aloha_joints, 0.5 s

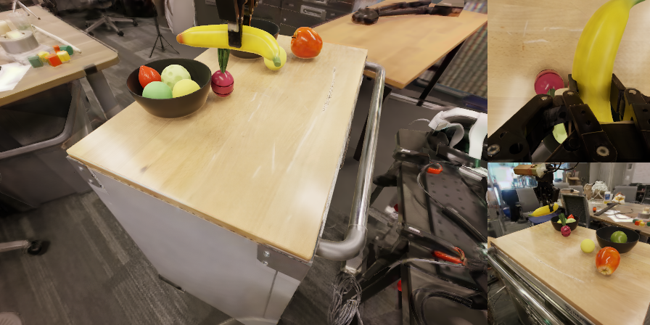R joints 6 6 0 -113 1 121 2, 585 59 153, 3 1 -100, -5 100 1, 33. Camera 407 443 300, 27 -62 -73, -91 -40 0
[0.099, 0.105, -0.004, -1.970, 0.016, 2.116, 0.028, 0.38]

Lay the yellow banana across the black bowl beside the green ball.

[0.094, 0.401, 0.008, -1.553, 0.004, 1.955, -0.129, 0.00]
